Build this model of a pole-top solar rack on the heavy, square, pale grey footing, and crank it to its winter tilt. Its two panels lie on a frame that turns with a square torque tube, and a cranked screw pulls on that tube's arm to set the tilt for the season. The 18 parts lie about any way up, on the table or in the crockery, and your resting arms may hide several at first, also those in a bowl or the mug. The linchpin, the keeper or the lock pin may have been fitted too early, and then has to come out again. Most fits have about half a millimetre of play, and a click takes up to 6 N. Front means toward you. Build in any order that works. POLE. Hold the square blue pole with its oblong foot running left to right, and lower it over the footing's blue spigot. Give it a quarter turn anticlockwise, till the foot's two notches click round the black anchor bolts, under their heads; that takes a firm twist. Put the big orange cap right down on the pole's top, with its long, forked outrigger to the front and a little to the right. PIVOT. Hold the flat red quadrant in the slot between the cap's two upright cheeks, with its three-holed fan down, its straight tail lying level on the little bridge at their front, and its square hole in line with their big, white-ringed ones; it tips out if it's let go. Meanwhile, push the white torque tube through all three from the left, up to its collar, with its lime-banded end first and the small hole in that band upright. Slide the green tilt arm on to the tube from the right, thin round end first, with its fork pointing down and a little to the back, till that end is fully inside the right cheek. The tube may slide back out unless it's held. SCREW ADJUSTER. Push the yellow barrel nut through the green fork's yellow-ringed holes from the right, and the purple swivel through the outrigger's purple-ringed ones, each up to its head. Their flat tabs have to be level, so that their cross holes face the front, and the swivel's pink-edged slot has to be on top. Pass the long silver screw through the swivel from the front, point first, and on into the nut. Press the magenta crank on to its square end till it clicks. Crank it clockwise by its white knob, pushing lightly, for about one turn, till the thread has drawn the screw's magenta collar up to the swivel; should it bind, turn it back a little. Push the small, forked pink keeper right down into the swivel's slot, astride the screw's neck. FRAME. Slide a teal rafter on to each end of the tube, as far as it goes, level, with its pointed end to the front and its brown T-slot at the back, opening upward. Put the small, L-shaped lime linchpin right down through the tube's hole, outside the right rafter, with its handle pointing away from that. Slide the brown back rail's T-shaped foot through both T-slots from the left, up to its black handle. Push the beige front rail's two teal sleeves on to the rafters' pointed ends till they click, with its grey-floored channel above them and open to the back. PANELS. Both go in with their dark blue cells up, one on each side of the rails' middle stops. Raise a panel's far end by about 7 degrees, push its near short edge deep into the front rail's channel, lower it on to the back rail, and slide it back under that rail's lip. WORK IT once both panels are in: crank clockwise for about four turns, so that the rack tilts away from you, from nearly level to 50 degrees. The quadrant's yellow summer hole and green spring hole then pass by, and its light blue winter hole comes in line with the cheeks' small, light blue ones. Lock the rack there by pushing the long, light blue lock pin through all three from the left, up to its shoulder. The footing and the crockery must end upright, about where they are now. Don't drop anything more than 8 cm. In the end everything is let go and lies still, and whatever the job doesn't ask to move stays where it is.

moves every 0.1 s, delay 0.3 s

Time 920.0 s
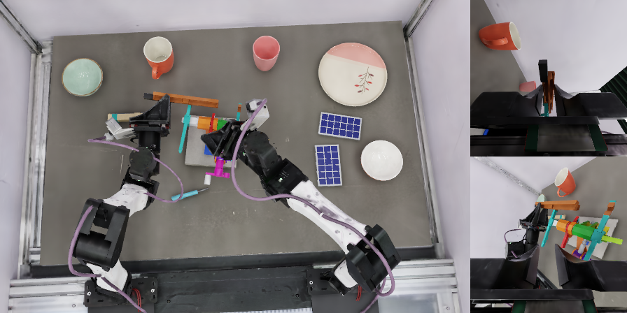C575 R480802344435535567564573523033 L451810372499493600505400493025

L503502497497500499490
L499502497497499499490
L497502498497498499490
L496502498497498499490
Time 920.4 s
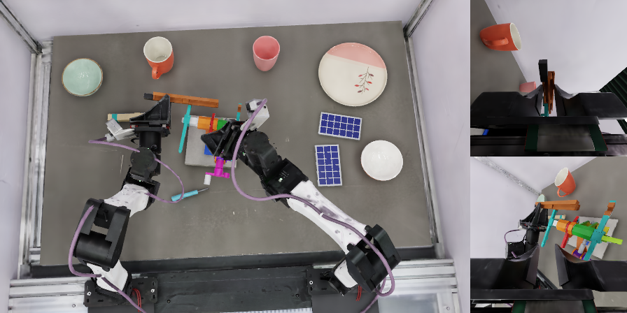C575 R480802344435535567564573523033 L451810372498493600505400493025

L494502498496497499490
L493502498496496499490
L492501498496495499490
L491500498497495499490
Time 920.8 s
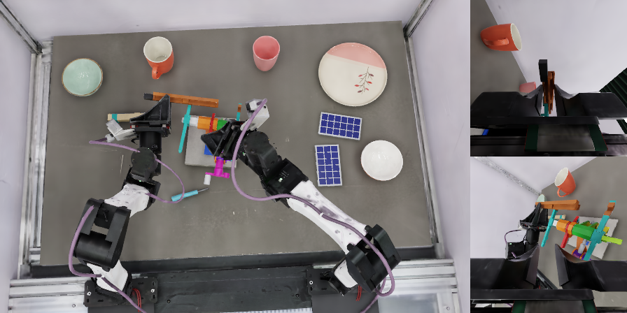C575 R480802344435535567564573523033 L451810372497493600504400493025

L491500498497495499490
L491500498497496499490
L491500498498496500490
L491500499498496500490
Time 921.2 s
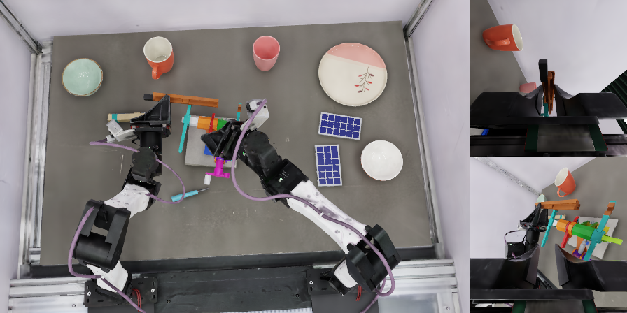C575 R480802344435535567564573523033 L451810371496494600504400495025

L491500499498497500490
L491500499498497500490
L492500499499497500490
L492500499
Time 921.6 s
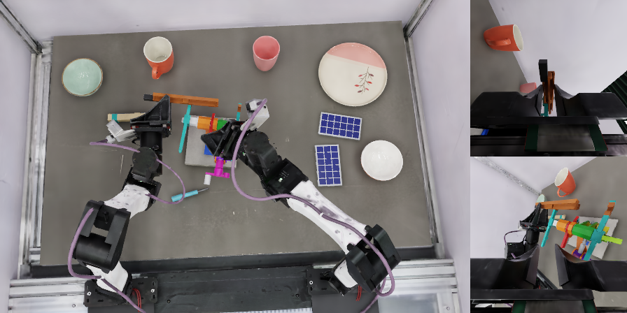C575 R480802344435535567564573523033 L451810371495495600504400495025

L492499500500497499490
L491499500501497499490
L491499500501497499490
L492499500501497499490
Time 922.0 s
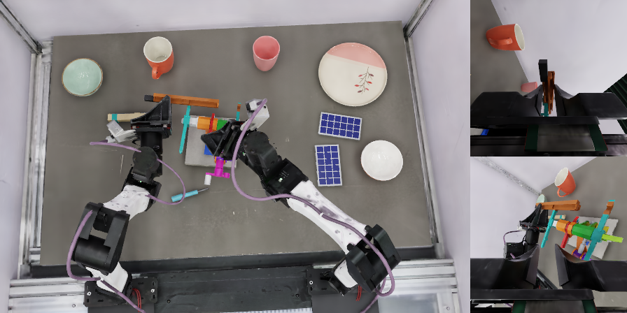C575 R480802344435535567564573523033 L452811371495497600504400497025

L493499500
L495499499
L496499499
L497498499
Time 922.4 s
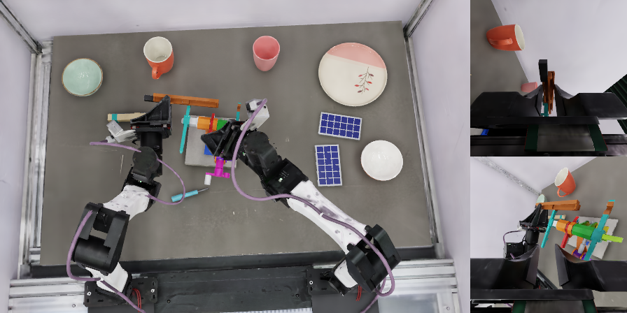C575 R480802344435535567564573523033 L451811371495497600504400497025

L498498499
L499498500
L499498500
hold
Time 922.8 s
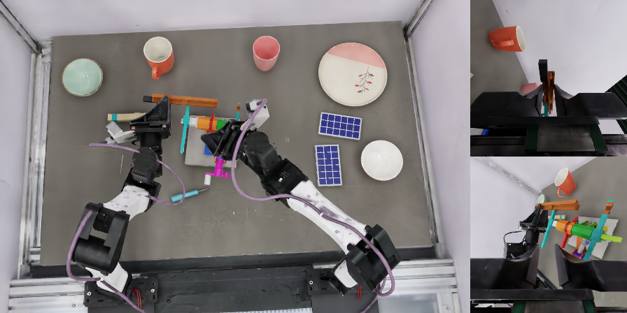C575 R480802344435535567564573523033 L451811371494497600504400497025

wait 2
L503500500499500501490
L506501500
L509502500497501502490
L509503500497501502490
L510502501498501502490
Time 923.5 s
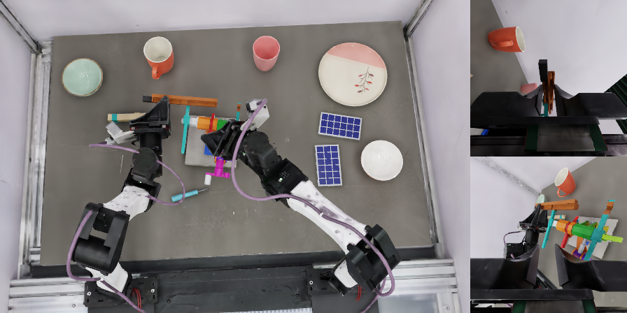C575 R480802344435535567564573523033 L450811371493497600504400497025

L513502501
L516501501
L515501501
L514501502498503501490
